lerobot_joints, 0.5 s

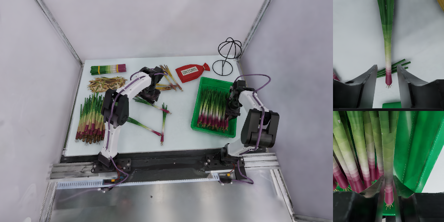R joints -12 87 54 -51 1 4, 234 -353 56, 11 -3 -99, -27 -96 0, 13. L joints -33 126 107 -72 -10 -91, 353 74 68, 8 16 -98, 85 -52 -1, 34. Camera -169 13 963, 45 -1 -89, -5 -100 -1
{"right_j1.pos": -12.0, "right_j2.pos": 87.2, "right_j3.pos": 54.5, "right_j4.pos": -50.8, "right_j5.pos": 0.6, "right_j6.pos": 4.1, "right_grip.pos": 15, "left_j1.pos": -32.9, "left_j2.pos": 126.2, "left_j3.pos": 106.9, "left_j4.pos": -72.1, "left_j5.pos": -10.2, "left_j6.pos": -91.2, "left_grip.pos": 39}

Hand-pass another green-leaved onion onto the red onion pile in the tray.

{"right_j1.pos": -12.0, "right_j2.pos": 86.1, "right_j3.pos": 56.1, "right_j4.pos": -52.9, "right_j5.pos": 0.5, "right_j6.pos": 4.1, "right_grip.pos": 22, "left_j1.pos": -32.8, "left_j2.pos": 127.3, "left_j3.pos": 101.2, "left_j4.pos": -65.0, "left_j5.pos": -10.1, "left_j6.pos": -91.6, "left_grip.pos": 40}
